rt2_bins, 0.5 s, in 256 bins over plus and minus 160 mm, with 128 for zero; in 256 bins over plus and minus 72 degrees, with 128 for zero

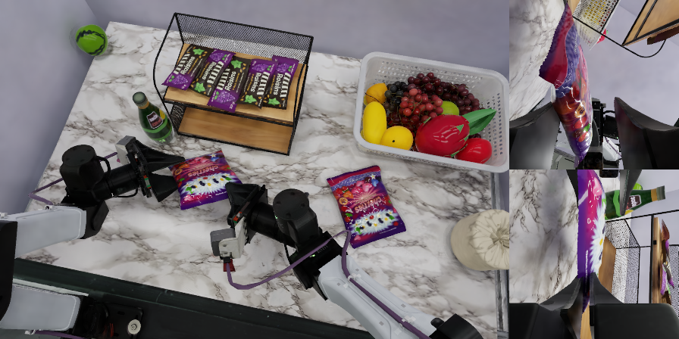R 304 63 129, 24 92 -30, 49 15 86, 7. L 336 181 110, 61 -75 -26, 50 11 86, 56. Camera 134 -29 779, 32 7 -94, 18 -98 -1

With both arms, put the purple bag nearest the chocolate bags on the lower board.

0 133 126 130 128 121 119 255 84 163 143 142 130 126 91
